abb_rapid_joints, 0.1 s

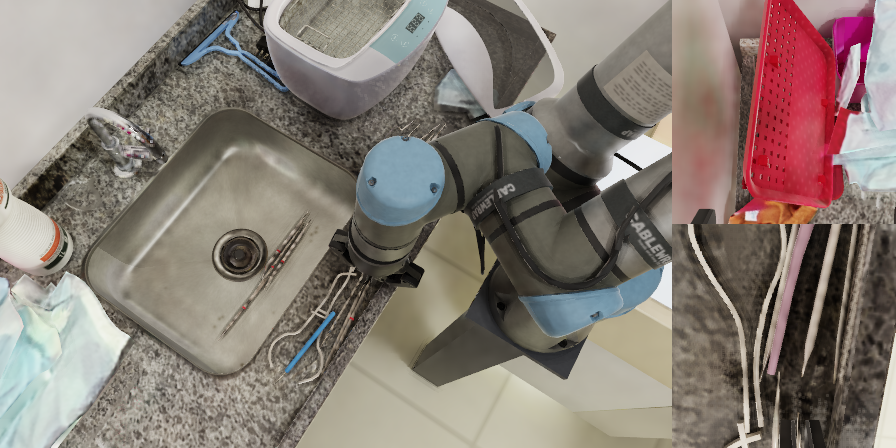R joints -33 -63 -157 -48 90 141, 224 -198 147, 0 0 -100, -99 -12 0, 8. L joints -45 -53 -111 -85 71 41, 372 364 538, 50 0 -87, 0 -100 0, 88. Camera 157 4 874, 20 -30 -93, -83 -55 0
T_ROB_R: MoveAbsJ [-32.6,-62.8,-157.4,-48.1,90.4,140.7], vmax, fine, tool0;
T_ROB_R: g_MoveTo 7.8;
T_ROB_L: MoveAbsJ [-44.9,-52.7,-110.9,-84.7,71.0,40.8], vmax, fine, tool0;
T_ROB_L: g_MoveTo 87.6;

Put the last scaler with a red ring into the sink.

T_ROB_R: MoveAbsJ [-33.4,-64.7,-158.5,-45.3,90.4,140.0], vmax, fine, tool0;
T_ROB_R: g_MoveTo 7.5;
